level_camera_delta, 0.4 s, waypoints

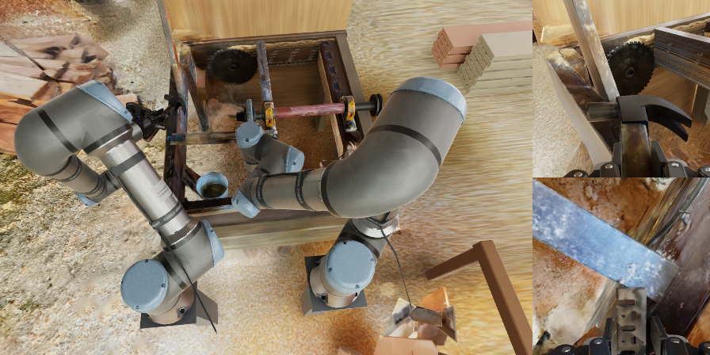R -22 994 478, 12 99 -7, 59 -13 -80, 35. L -421 972 810, 39 42 82, 89 4 -45, 29. Camera 1011, -2 88 47, 100 2 0

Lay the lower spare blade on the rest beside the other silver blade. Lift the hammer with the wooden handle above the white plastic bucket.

R501505500500501500501 L500500500501500499471
